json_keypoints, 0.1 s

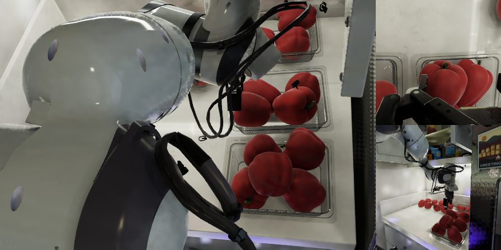R 547 -143 136, 17 9 -98, 98 -7 17, 87. Camera -34 -200 848, 57 18 -80, 1 -98 -21
{"arm": {"points": [525.8, -154.5, 253.8, 493.9, -139.5, 127.2, 599.5, -147.4, 145.1]}}

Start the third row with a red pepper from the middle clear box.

{"arm": {"points": [506.0, -165.2, 257.8, 476.8, -149.5, 130.6, 581.4, -163.8, 150.2]}}
